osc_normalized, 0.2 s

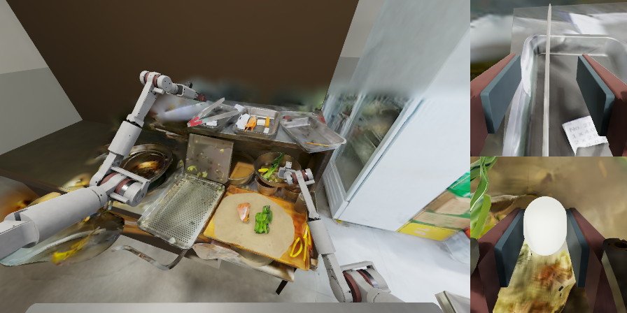R 797 -299 144, 78 -26 -56, -32 -95 0, 29. L 939 176 509, 80 -35 -48, -40 -92 -1, 43. Base. Head 0 38. Camera 112 -1 787, 78 0 -62, 0 -100 0

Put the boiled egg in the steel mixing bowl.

[0.005, -0.012, -0.013, 0.000, 0.000, 0.000, 0.36, 0.000, 0.000, 0.000, 0.000, 0.000, 0.000, -0.11, 0.000, 0.000, 0.000, 0.000, 0.000]
